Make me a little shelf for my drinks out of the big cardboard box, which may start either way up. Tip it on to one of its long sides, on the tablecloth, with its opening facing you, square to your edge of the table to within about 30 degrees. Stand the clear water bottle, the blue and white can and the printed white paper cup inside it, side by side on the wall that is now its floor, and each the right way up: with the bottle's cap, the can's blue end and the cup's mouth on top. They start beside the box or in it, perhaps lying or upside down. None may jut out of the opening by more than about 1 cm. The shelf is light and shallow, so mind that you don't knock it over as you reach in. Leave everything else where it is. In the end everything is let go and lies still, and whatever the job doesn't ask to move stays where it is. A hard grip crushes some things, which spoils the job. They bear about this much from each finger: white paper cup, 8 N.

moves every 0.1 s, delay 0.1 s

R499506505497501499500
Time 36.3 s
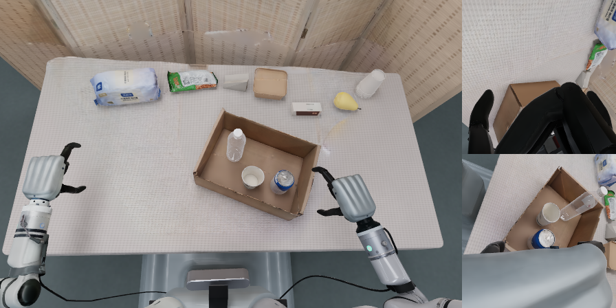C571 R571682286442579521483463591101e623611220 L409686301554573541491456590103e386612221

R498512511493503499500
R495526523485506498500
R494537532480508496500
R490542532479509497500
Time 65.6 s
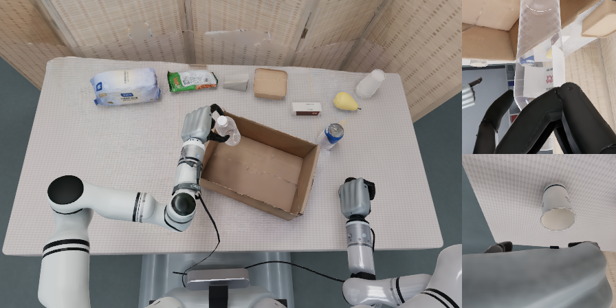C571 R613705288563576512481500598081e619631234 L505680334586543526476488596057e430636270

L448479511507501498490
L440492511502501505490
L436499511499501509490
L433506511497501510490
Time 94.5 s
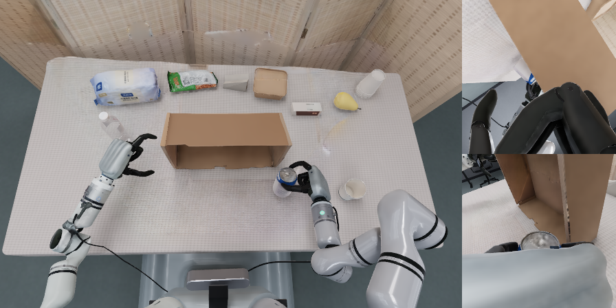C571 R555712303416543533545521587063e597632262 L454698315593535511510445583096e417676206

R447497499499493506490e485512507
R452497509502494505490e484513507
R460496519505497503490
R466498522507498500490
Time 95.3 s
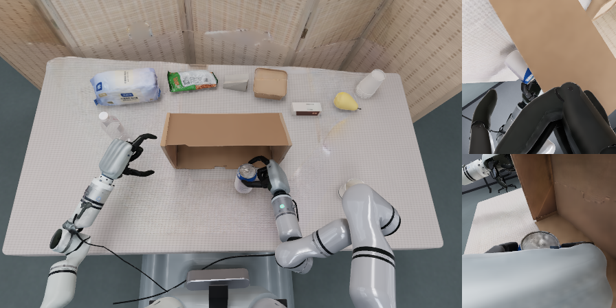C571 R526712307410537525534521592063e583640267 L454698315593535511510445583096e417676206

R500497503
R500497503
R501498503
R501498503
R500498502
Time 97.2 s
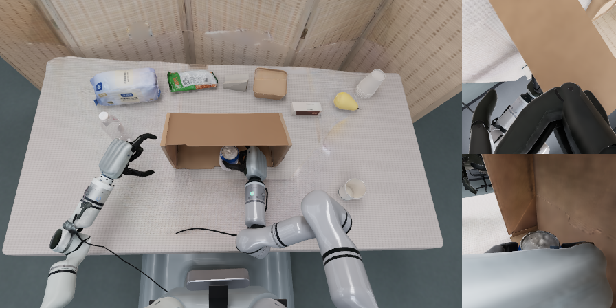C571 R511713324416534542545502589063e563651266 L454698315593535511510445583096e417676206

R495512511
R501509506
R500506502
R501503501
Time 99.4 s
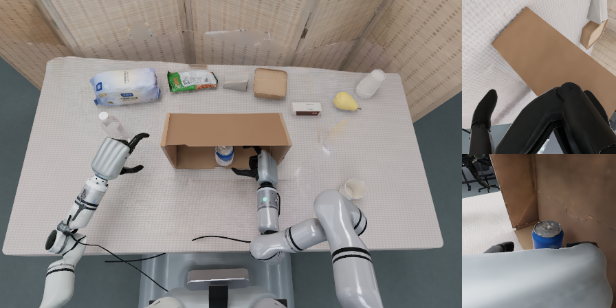C571 R522712316414536536541508591076e573648266 L446698318575559529528431567096e417676207

R530497464497478487500 L486501508520497529500
R536498468503480482500 L486500508518496530500
R539498471506483479500 L486500508517496530500
R544496476507487478500 L485499508516496531500e491495497
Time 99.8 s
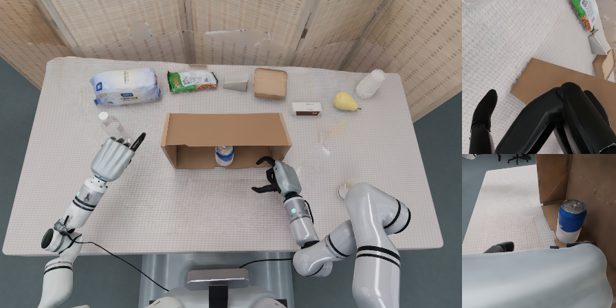C571 R536711302417554512517503599076e585635267 L440698321542576550556435551096e417676208

R549494480507490478500e522487491 L485499508515496531500e490494496
R553494484507491478500e524487489 L485499508513495532500
R555493486507492479500 L484499508512494532500
R557493489508491479500 L483498508511494532500
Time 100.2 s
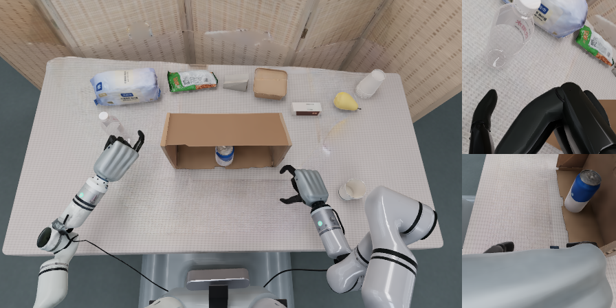C571 R556709295436577508500489599076e593630264 L433697324501574567579458545096e415675207

R557493491508491479500 L481498509510494533500e495496495
R556492493508490478500 L480500512509493531500e493496498
R555492494508490478500e522486482 L481503513507493528500
R556492496508489478500e524487479 L485508515504496517500
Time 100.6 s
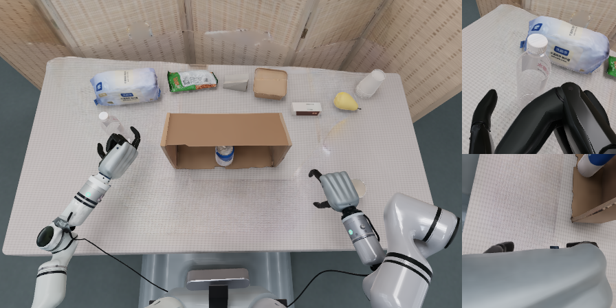C571 R580706293461591512482480596076e600626260 L425697329463556574587492549096e414674206

R556493497508490479500 L489509517502498508500
R555492499508490480500 L492509514500499502500
R554491501509490481500 L496506509e494496512
R546491502508492483500e516499479 L499503504e493495506
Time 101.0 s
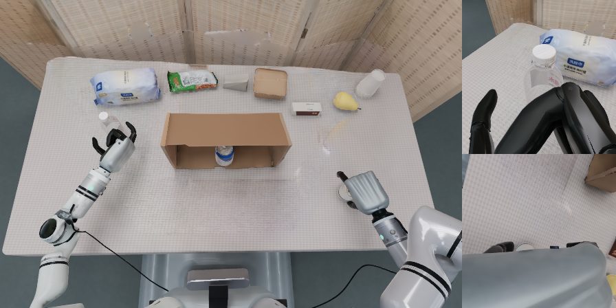C571 R603703293487597521462476589076e608624253 L420700334455549574586501552096e414674210

R537493501506494486500e515498480 L500503501
R524496501504496491500
R515498501503497494500
R506499501
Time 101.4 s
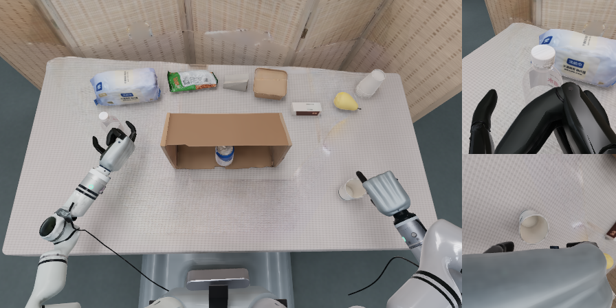C571 R616701294502596529451476584076e613624247 L420700335455550574586501552096e413673211

hold
hold
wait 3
L497504505
L494507510
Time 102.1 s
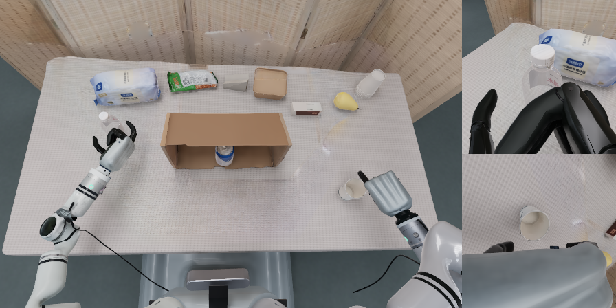C571 R617700294503595530450476583076e613624246 L420701335455550574586501552096e413673213

L491510516
L490512521
L491510517
L495506510
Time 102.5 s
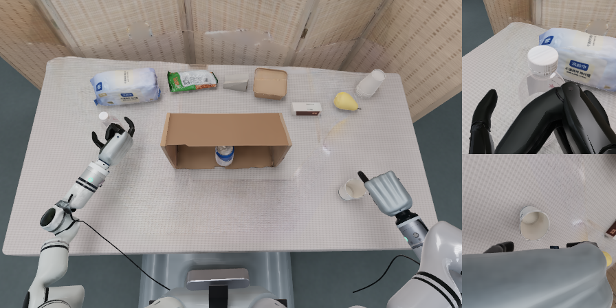C571 R617700294503595530450476583076e613624246 L416705341455550574586501552096e413673221

L498502504
Le496496504
Le496497502
hold
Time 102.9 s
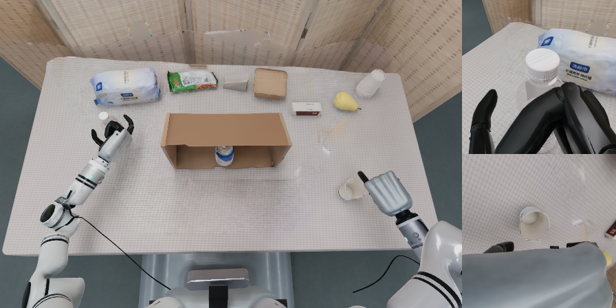C571 R617700294503595530450476583076e613624246 L415706343455549574586501552096e413672225

hold
hold
hold
hold
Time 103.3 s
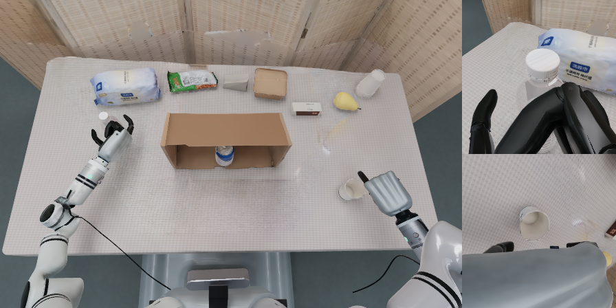C571 R617700294503595530450476583076e613624246 L415706343455549574586501552096e412671225

L500500500500500499460
L500500500500500499460
L500500500500500499462
L500500500500500500479
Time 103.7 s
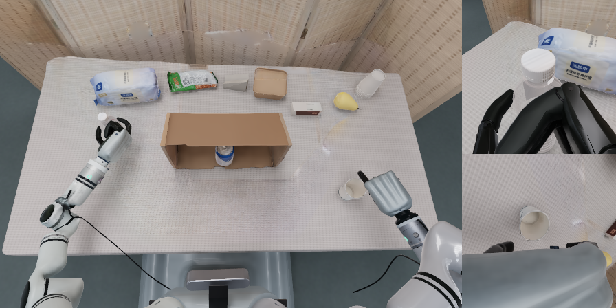C571 R617700294503595530450476583076e613624246 L415706343455550574586500552057e412671225

L500500500500500500480
L500500500500500500480
L500496500
L500491500
L501480499
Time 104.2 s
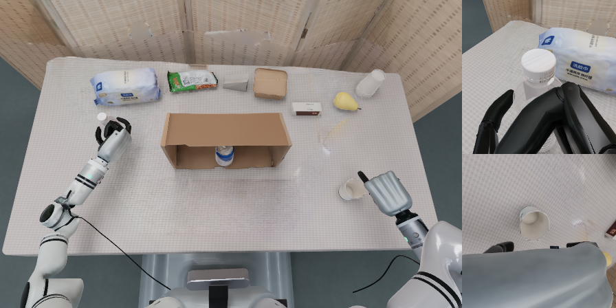C571 R617700294503595530450476583076e613624246 L415706343455551573585500552056e412671224

L502469500
L512472487500502503490
L521481473497502506490
L531491460494502508490
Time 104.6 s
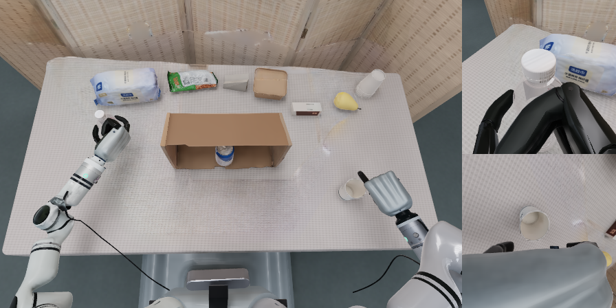C571 R617700294503595530450476583076e613624246 L418699339455552572586503552056e408669216

L535493454494502509490
L539497451494503508490
L539499452494503507490
L543500454494503505490
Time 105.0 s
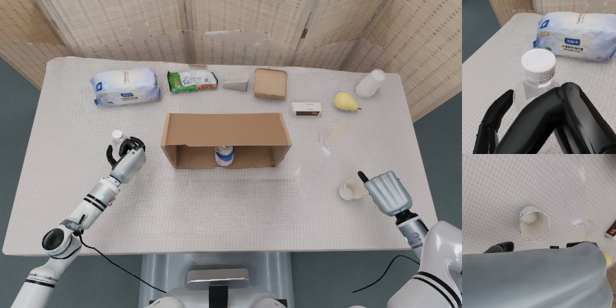C571 R617700294503595530450476583077e613624246 L432698322451555567586517549056e402663201

L546500455494503503490
L551499462497504497490
L554499469499504493490
L554499481500505490490
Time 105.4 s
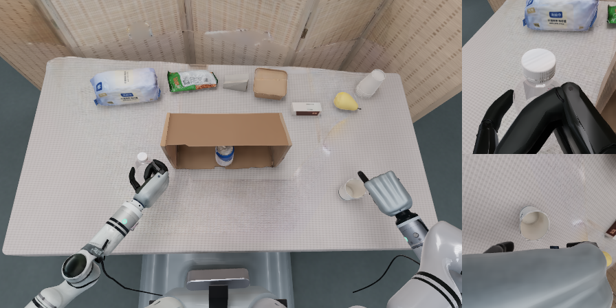C571 R617700294503595530450476583077e613624246 L451700306454560565588520544056e400659195

L553496489502505489490
L543496499504504492490
L535497505504503494490
L522497507504501497490
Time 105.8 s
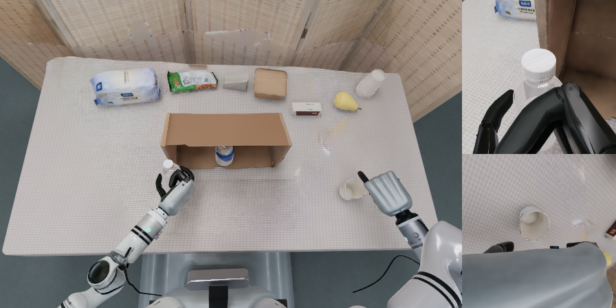C571 R617700294503595530450476583077e613624246 L469700303465564568592508539056e409667193

L516496505503501498490
L508497502
L503496501
L502496500
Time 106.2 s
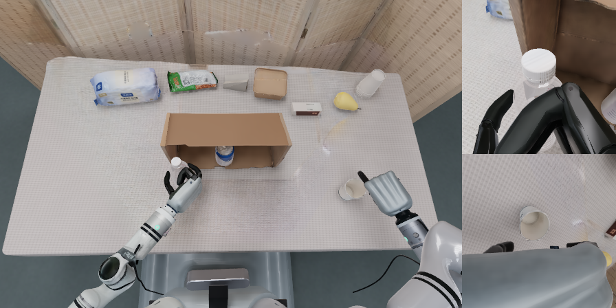C571 R617700294503595530450476583077e613624246 L474700305466563570592505539056e414671194

L502496500
L502496500
L502496500
L501496500
L501497501
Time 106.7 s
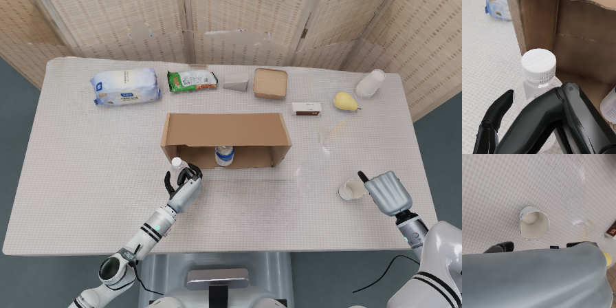C571 R617700294503595530450476583077e613624246 L474700304467563570592505539056e414671194

L501498501
hold
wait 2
L503500504501500500490
L507500508502500499490
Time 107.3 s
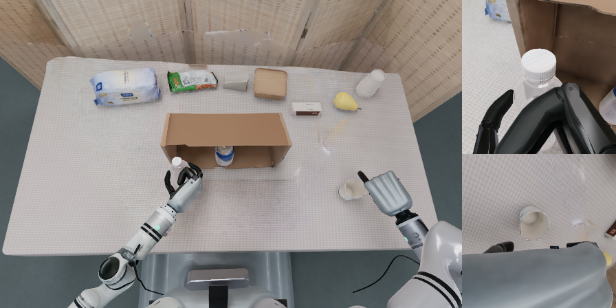C571 R617700294503595530450476583077e613624246 L475699305467562571592505539056e415672194

L514503518505499499490
L519504526507498499490
L518504531504496501490
L510502519
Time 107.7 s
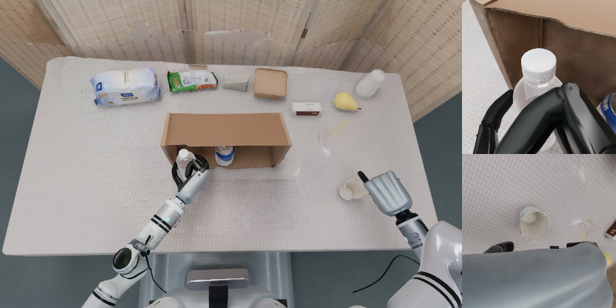C571 R617700294503595530450476583077e613624246 L480700313465557575591503541056e424678197

L504500507
L500502500
L500502500
L500502500
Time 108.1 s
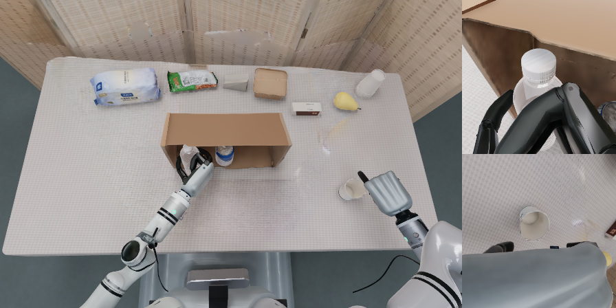C571 R617700294503595530450476583077e613624246 L481700317463556574591503542056e426679201

L500502500
hold
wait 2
L502501502501503500490
L503501504502505500490
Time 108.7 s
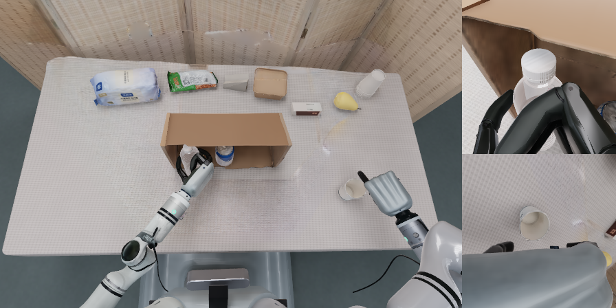C571 R617700294503595530450476583077e613624246 L481700317464556574591503542056e426679202

L506501509504510501490
L508502513506514502490
L505504519505514500490
L501506523503512498490
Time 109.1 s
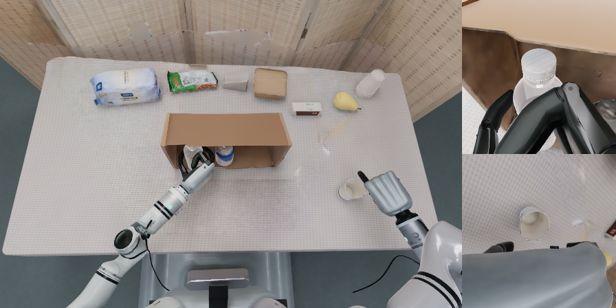C571 R617700294503595530450476583077e613624246 L484701321475551582596503528056e425679207

L499508519501506498490
L499509512e497498518
L501507505e494497511
L501505501
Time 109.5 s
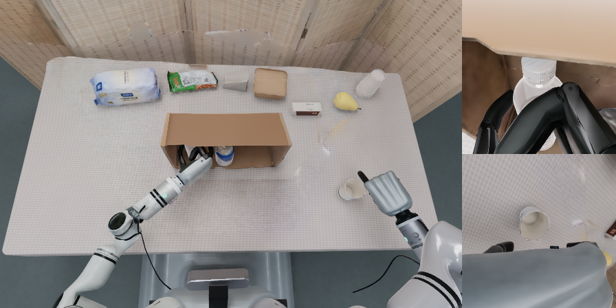C571 R617700294503595530450476583077e613624246 L483704327481549585598501521056e424679215

L500503500
hold
hold
hold
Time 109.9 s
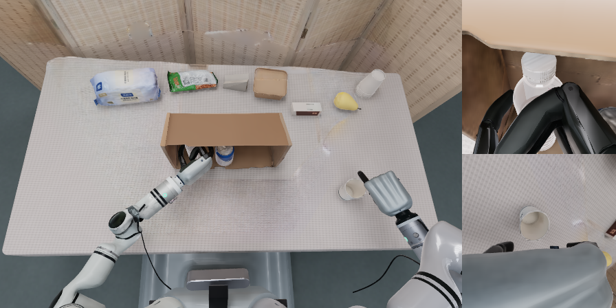C571 R617700294503595530450476583077e613624246 L483705328482550585598501521056e423679217

R500500500500500500521 L500501500500500499525
R500500500500500500521 L500501500500500499525
R500500500500500500512 L500500500500500500515
L498502500499500501506
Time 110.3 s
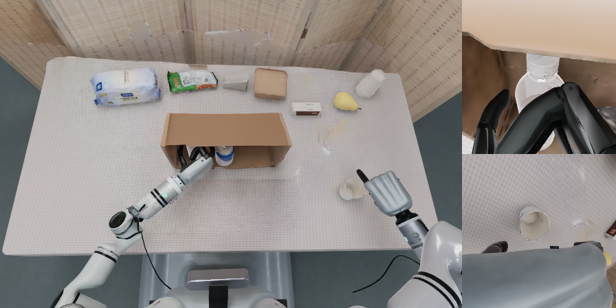C571 R617700294503595530450476583094e613624246 L484705328482550585598500520068e424679217

hold
hold
hold
R499509497 L501495491
R499518495 L503490483
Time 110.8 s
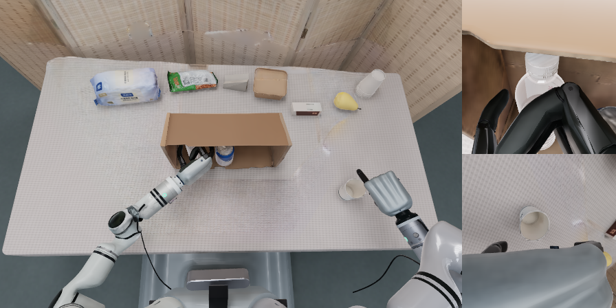C571 R617701294503595530450475583094e613626246 L483705327482550585598501520069e423679216

R500530496 L504484471499500498500
R501536500 L502481464498499496500
R501529502 L493483467495498491500
R501517504 L483489473491497486500e485489472
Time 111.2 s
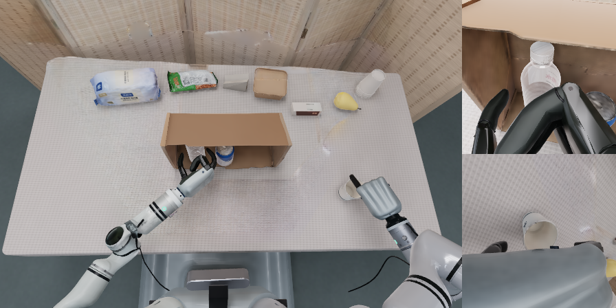C571 R616712293502595530449475583094e613635243 L485698316484552584598496521069e419677206

R502506504 L469493479488494482500e484486471
R501503500 L462493480486493480500
L456493483486491479500
L454492484486490479500
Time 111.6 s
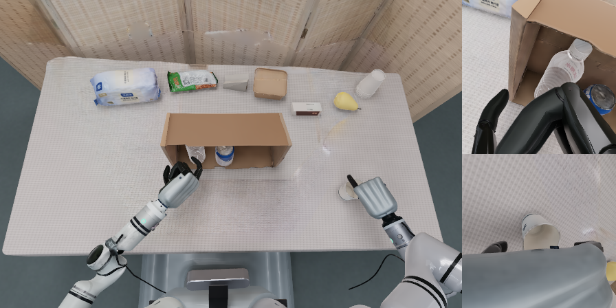C571 R617715294503595530449475583094e613638242 L473695307494568573592475531069e415672194

L453493488487488479500
L453493490488487479500
L455493493489486479500
L457492496490485479500
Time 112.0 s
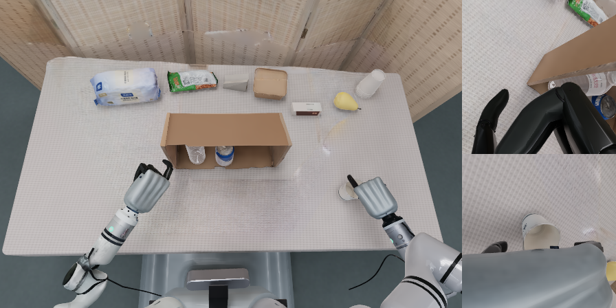C571 R617715294503595530449475583094e613638242 L455692301506580560574456551069e414666183

L464494498491487482500
L470496498493489485500
L480497499496493490500
L487498499497495494500
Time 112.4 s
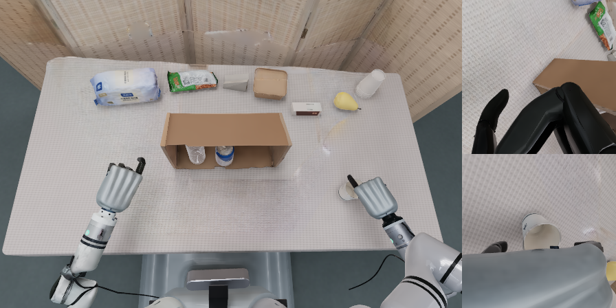C571 R617715294503595530450475583094e613638242 L442690300517583554552446566069e416663177

L495498500499498497500
L498499500
hold
hold
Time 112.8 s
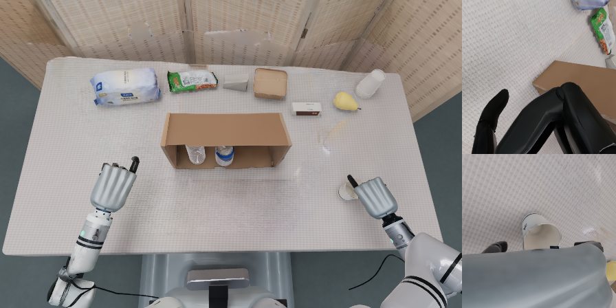C571 R617715294503595530450475583094e613638242 L440689300518583553548445568069e417663176

hold
R500506502499500501496
R500513504
R499521507
R498526508
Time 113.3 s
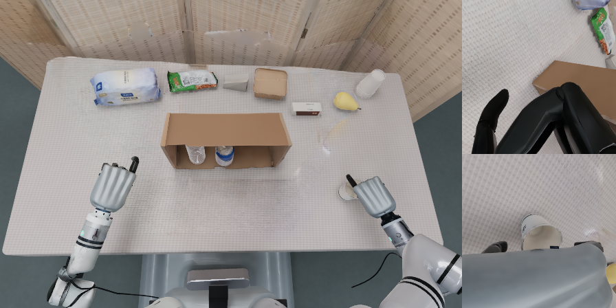C571 R617719295502596529450476583094e612641241 L440689300518583553548445568069e417663176

R499520506
R499513503
R500505502
R499503501
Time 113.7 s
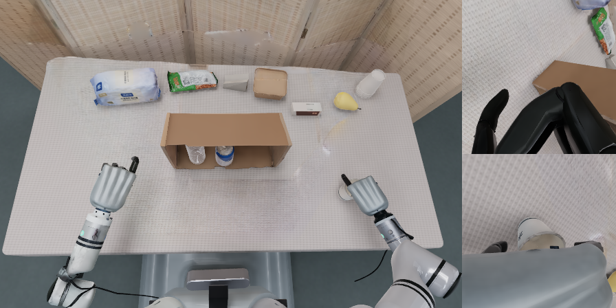C571 R616726297502596529450476583094e611647239 L440689300518583553548445568069e417663176

hold
hold
hold
hold
R500500500500500500464
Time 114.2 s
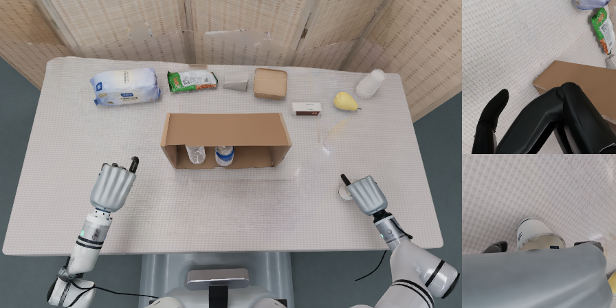C571 R616726298502596529450476583094e611648239 L440689300518583553548445568069e417663176

R500500500500501500464
R500500500500500500485
hold
hold
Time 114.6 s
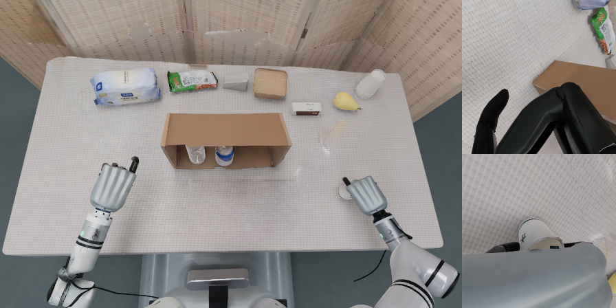C571 R616726298502596529450476583058e611648239 L440689300518583553548445569069e417663176

hold
hold
R500495499
R500491499
R498479502
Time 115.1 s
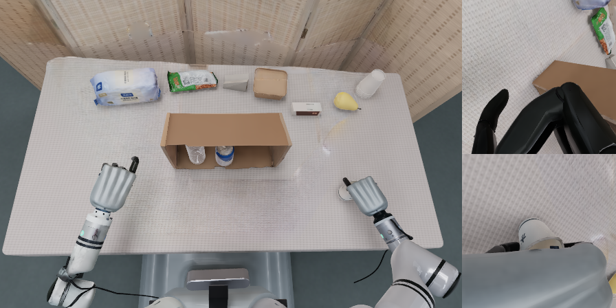C571 R616725297502596529450476583058e611646240 L440689300518583553548445569069e417663176

R496472502
R479476505500496500500
R462485506500494499500
R444494507499491500500
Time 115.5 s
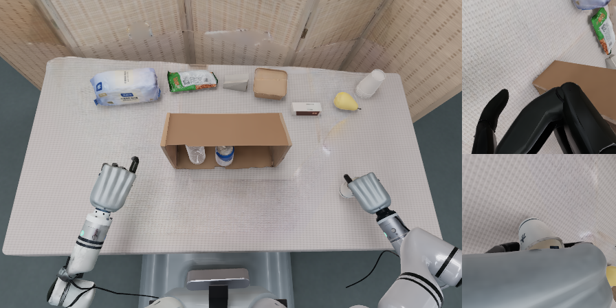C571 R611717298503596529447477582058e610638246 L440689300518583553548445568069e417663176

R438497507499490500500
R435500508499488500500
R435502507499488500500
R436503508500489499500e480494520
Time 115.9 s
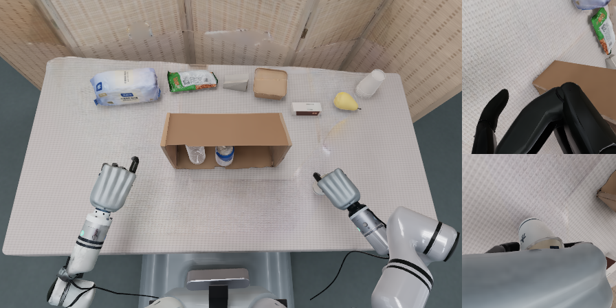C571 R587716300500596528436479573058e602634257 L440689300518583553548445569069e417663176

R435503508500489499500e479495519
R436503509500488498500
R438503510501488498500
R450502512501492498500
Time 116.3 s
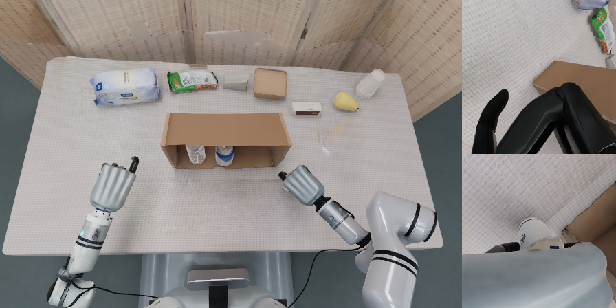C571 R561717302499596529424480561058e593632264 L440689300518583553548445569070e417663176

R458502513501494498500
R473501511501497499500
R483501507
R494501504
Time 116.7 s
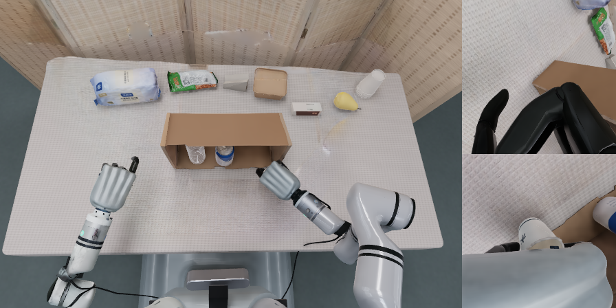C571 R546718306498595530419481555058e584632269 L440689300518583553548445569070e417663176

R497500501
hold
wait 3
R495500505501499499500
R490500510
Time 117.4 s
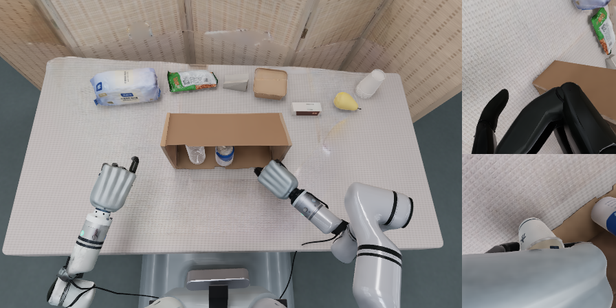C571 R545718307499595530419481555058e583632269 L440689300518583553548445569070e417663176

R482501522501502500500
R477503531501505500500
R479503535501509503500
R486504535500512505500
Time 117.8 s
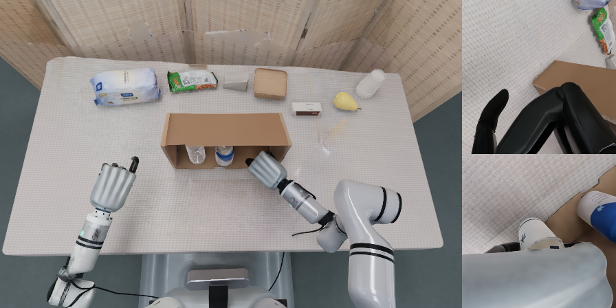C571 R537719316500595532421480559058e577632271 L440689300518583553548445569070e417663176

R492506533498513506500
R493507531498512506500
R497509522499508504500
R499511514499503502500
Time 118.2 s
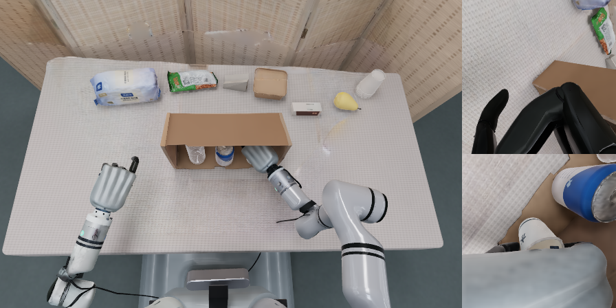C571 R533721328497595530434476571058e573636271 L440689300518583553548445569070e417663176

R501509507
R501505503
R500503500
hold
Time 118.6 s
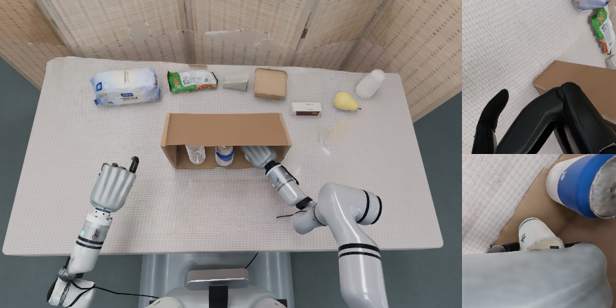C571 R533724331497596529435476572058e572638270 L440689300518583553548445569070e417663176

hold
hold
hold
R500500500500500500529
R500500500500500500529
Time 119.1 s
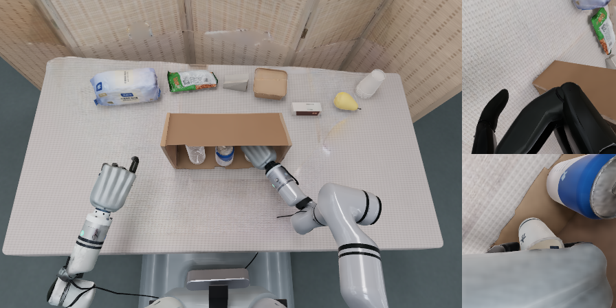C571 R533724331497596529435476572062e572639270 L440689300518583553548445569070e417663176

R500500500500500500516
R500500500500500500505
hold
hold
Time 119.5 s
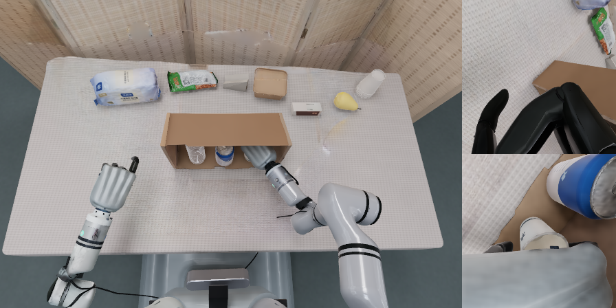C571 R533724331497596529435476572079e572638271 L440689300518583553548445569070e417663176

hold
R501490497
R501479494
R500469491
R500468487
R500478462500500499500
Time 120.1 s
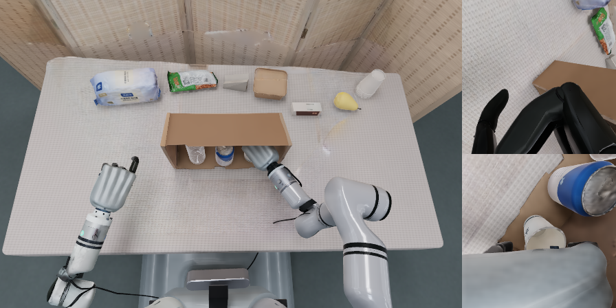C571 R534717327497596529435476572080e574632272 L440689300518583553548445569070e417663176

R500488441500499498500
R498492436499500501500
R499488446
R499489465
